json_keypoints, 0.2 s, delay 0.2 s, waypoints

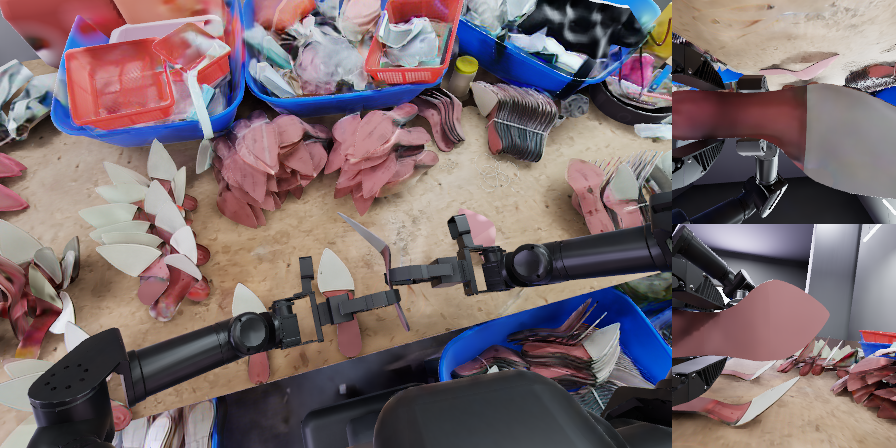R 333 -72 148, 14 99 2, 14 0 -99, 53. L 291 -70 142, 0 -100 -1, -13 -1 99, 55. Camera 159 80 856, 41 -9 -91, -22 -97 -1
{"right": {"points": [315.9, -190.8, 145.3, 327.6, -72.1, 184.5, 337.7, -71.8, 111.7]}, "left": {"points": [290.8, 50.5, 142.7, 285.6, -69.8, 178.9, 295.5, -69.3, 104.6]}}

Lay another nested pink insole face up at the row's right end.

{"right": {"points": [315.9, -190.7, 146.6, 326.5, -71.8, 195.4, 339.3, -72.0, 101.8]}, "left": {"points": [290.3, 50.0, 141.6, 285.7, -70.1, 171.8, 293.6, -70.0, 110.8]}}
